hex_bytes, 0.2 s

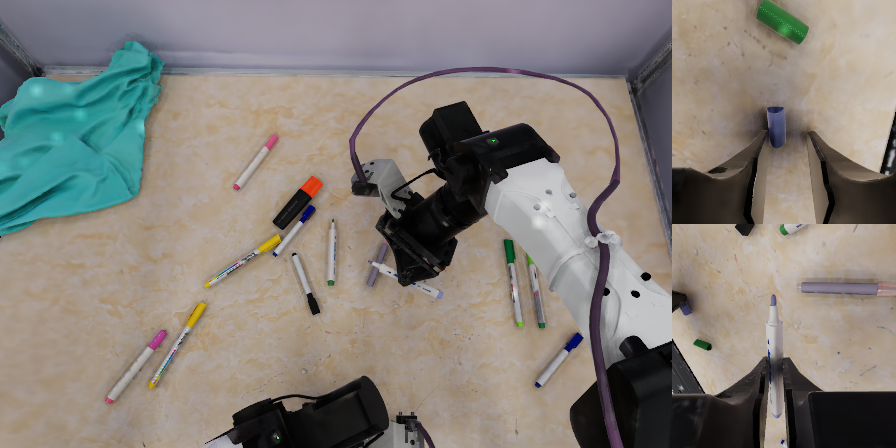R 91 642 175, -53 83 -18, 39 43 81, 12. L -5 730 -34, 41 91 -1, -1 0 -100, 28. Camera 747, 0 93 36, 100 1 0

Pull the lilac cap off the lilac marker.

800800800800800800FFF85F8097308207EF7DBAA3
